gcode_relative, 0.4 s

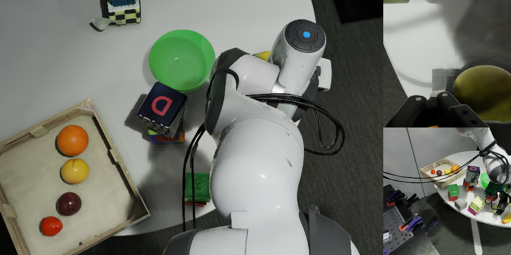R 590 -346 19, 0 0 -100, 97 24 0, 61. Camera 348 -27 1070, 24 -11 -96, -42 -91 0

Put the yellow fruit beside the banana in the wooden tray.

G91 G1 X-0.3 Y-0.4 Z2.7 A0.0 B0.0 C0.0 S21.1
